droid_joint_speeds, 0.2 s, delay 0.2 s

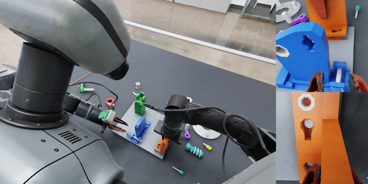R joints 20 143 -48 -24 -93 96, 306 -156 70, 1 0 -100, -1 -100 0, 14. L joints 7 132 -43 84 25 -23, 259 16 98, 24 -90 -36, -96 -17 -22, 20. Camera 4 -197 696, 57 33 -76, 50 -87 0

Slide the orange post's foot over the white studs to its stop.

[-0.01, -0.01, 0.00, -0.01, 0.00, 0.00, 1.00, 0.00, 0.00, 0.00, 0.00, 0.00, 0.00, 0.78]
